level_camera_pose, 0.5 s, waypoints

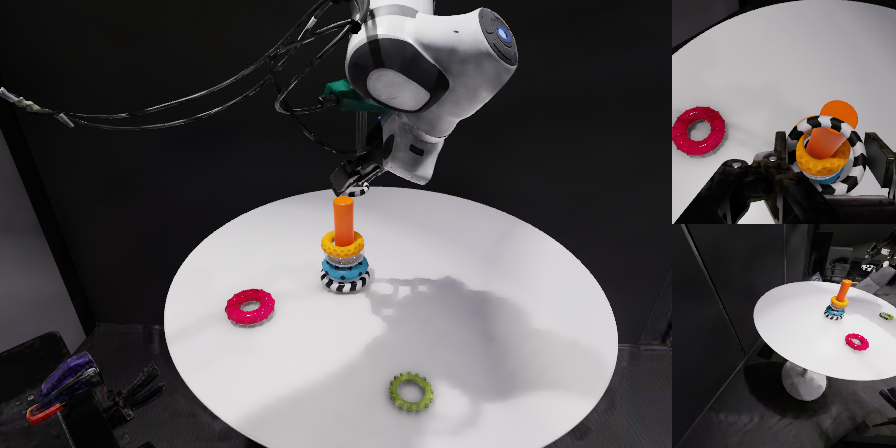R 20 286 661, -44 71 55, 75 -4 67, 60. Camera 537, -1 48 88, 100 2 0
R505571415456571555575496567060

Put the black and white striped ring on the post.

R502580431456573552575499566038
